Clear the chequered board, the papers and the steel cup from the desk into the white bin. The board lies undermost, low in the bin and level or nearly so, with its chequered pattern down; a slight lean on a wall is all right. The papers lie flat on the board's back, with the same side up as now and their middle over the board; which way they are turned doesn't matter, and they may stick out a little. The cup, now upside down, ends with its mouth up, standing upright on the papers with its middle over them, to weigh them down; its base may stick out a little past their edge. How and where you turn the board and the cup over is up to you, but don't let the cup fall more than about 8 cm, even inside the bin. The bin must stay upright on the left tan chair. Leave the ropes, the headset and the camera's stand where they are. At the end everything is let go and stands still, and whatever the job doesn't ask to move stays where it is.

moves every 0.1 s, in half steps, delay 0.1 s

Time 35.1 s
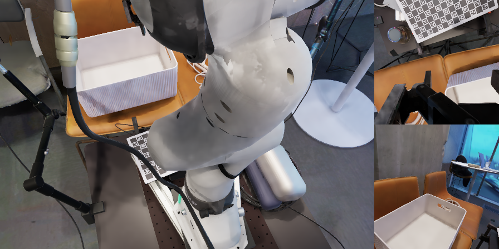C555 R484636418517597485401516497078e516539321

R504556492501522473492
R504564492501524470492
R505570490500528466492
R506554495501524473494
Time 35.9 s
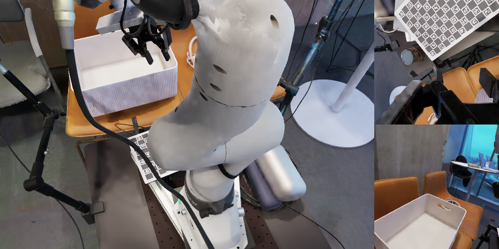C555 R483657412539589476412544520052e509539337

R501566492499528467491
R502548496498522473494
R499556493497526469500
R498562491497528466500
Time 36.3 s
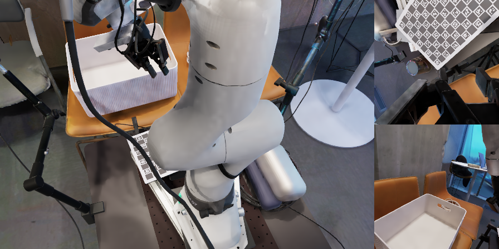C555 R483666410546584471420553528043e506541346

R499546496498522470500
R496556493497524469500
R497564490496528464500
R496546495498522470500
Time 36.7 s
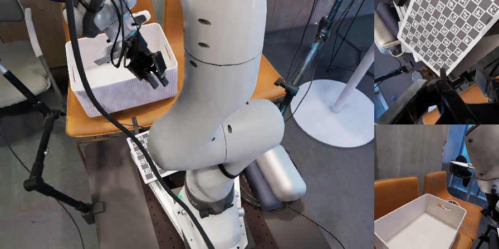C555 R483675407552578464431563536043e503545357

R496558495496524467500
R498566494497526463500
R502548499498520470500
R502554499497520469500
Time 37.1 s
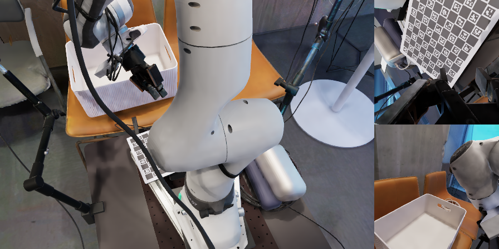C555 R482686403558568456447573543043e498553370

R503550500497522469500
R503546500498522470500
R501534504498516476500
R501528504498514479500
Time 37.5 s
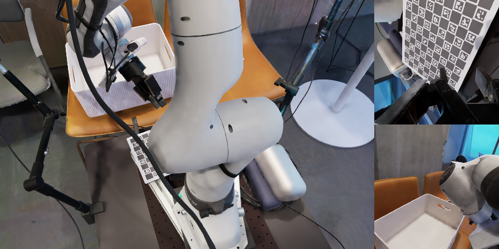C555 R482693402560562450458578546043e495559378

R501522504499512480500
R501518504500510482500
R501514504500510482500
R501512504500510484500
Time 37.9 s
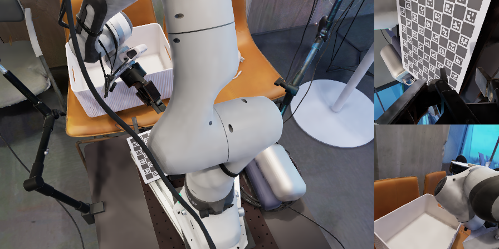C555 R483698401562557446466581548043e492565383

R501510504500510484500
R501510502498510486500
R501510502498510486500
R498506501498508488500
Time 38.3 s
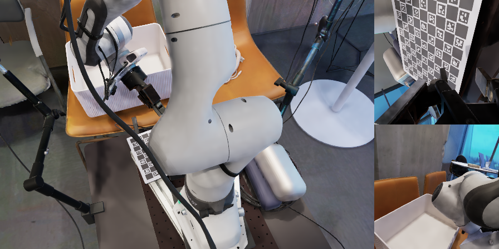C555 R483701401562554444472583549043e491569386

R497500503498506491500
R497494503499504493500
R497490503499504493500
R497488503499504493500
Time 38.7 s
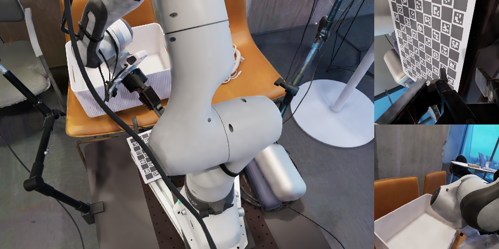C555 R483703401563553443474583549043e490571387

R498488501499504493500
R498492501
R497496500
hold
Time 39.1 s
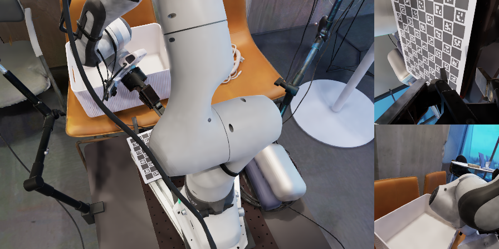C555 R483702401564551442477584549043e489571387

hold
hold
hold
hold
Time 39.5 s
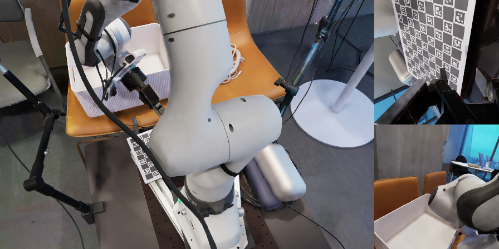C555 R483702401563551442478584549043e489572388

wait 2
R512514487
R525526477
R526528475
R529534473503498500500
R529532473
R529528476505496503500
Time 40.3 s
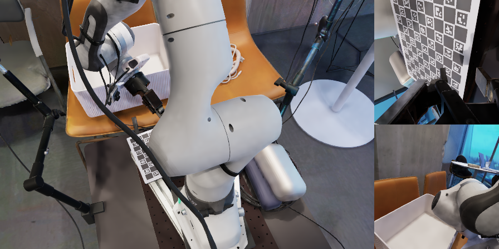C555 R486705397564549440480585548043e489572388

R524522485505496503500
R524516488505496503500
R524510491505496503500
R525508489505496503500
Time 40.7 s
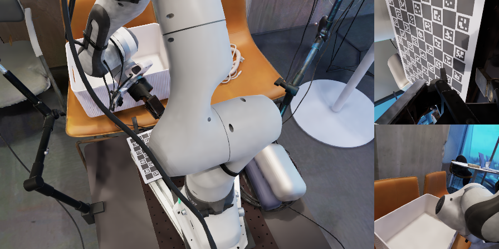C555 R488707395563549440480585548043e489572388

R525508489505496503500
R524506491505494503500
R522504492505494503500
R523502493505494503500
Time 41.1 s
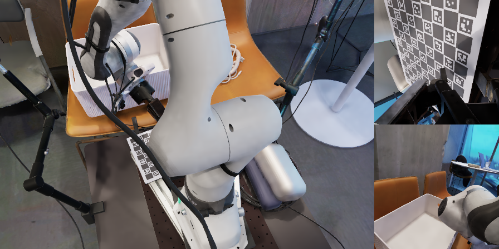C555 R489709393563549440480586548043e489573388

R521500498505494503460
R518498500507494502460
R517498504508494504461
R515498506507494505470
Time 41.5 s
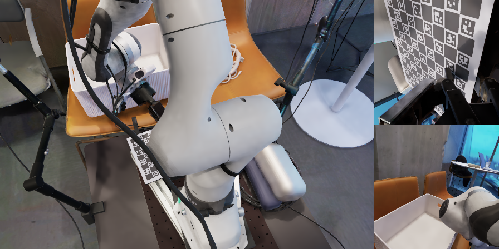C555 R490709392563548440480586548026e489572388

R515498503507494505474
R515500503505494503475
R514504501505494503475
R514506501504496502490
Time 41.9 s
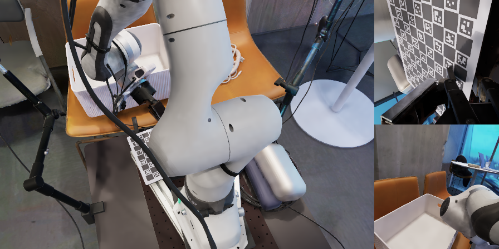C555 R491708392564549441480585549025e489571387

R511508501
R508508501
R506510500
R504510502
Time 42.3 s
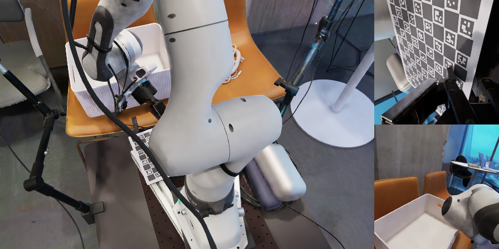C555 R492707392564550442479584549025e490570387

R503510500
R503510500
R503510500
R503508500
R503508500
R503508500
R503508500
R503510500
R503510500
R503510500
R503510500
R503510500
R501484504
R500460506
R501426504
R500394500
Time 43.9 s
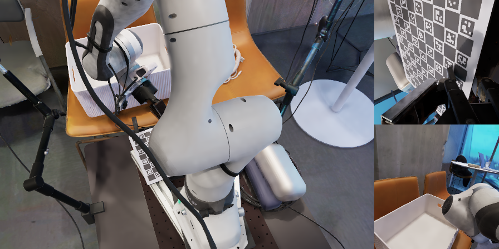C555 R492706392564551442478584550024e491568385

R502370490
R503356476497500503479
R508354457494500502482
R509356443493502504485
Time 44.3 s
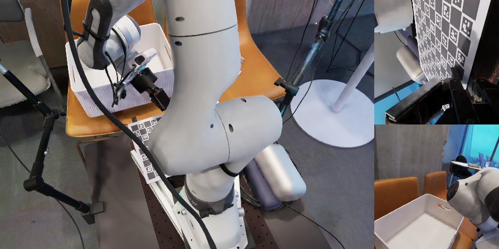C555 R494692393566552445479583552013e494559377

R491360471502504509489
R473364505514506514492
R446374551525506518494
R425382584534504521500
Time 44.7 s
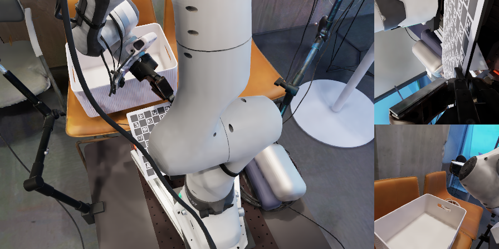C555 R495675391566555448478580556005e499549364

R420400588530504520500
R422418581525504518500
R426434573522506513497
R442456549512506508497
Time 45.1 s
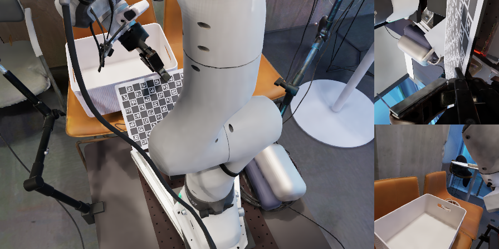C555 R488662405560569460471565570004e502544354

R440460550512504508497
R438458557514504507497
R433454570518504509497
R441458555512502505497
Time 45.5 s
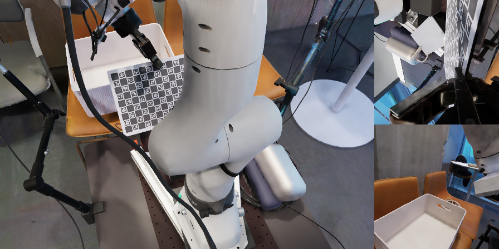C555 R482658414556576467470556577004e503543353

R438460557514502507497
R437462561515502506497
R430460572519502507497
R440468556512504505497
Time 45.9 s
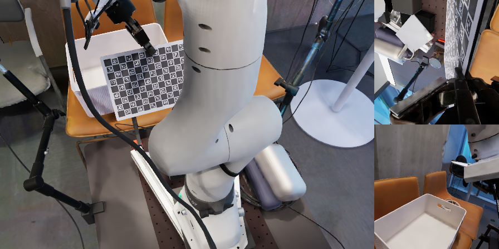C555 R476654423553581476468546583004e503543353

R437470558512504505497
R434472564514504507497
R427470575516502507497
R437474558512502505497
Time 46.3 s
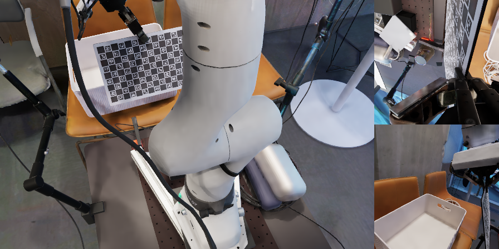C555 R470650434549586486467534588004e502544355

R435474560512504505497
R433474567514504507497
R427474577518504509497
R438478560512504505497
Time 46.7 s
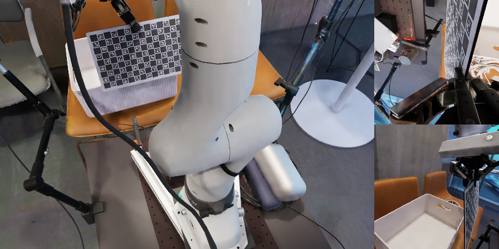C555 R465647442547588493466525591004e500545357

R437480561512504505497
R436480567514504507497
R428480579518504509497
R441482560514504507497
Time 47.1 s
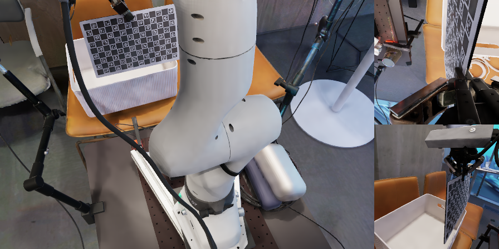C555 R458645452544590503466514593004e499547360

R439484564514504507497
R437486568515504506497
R431486582519504507497
R441490563512504505497
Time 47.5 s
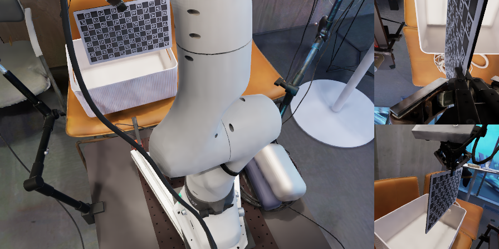C555 R452643462540591512466503594004e497549363

R442494567514504507497
R440496574516504507497
R436498580519506507497
R445498565515506506497
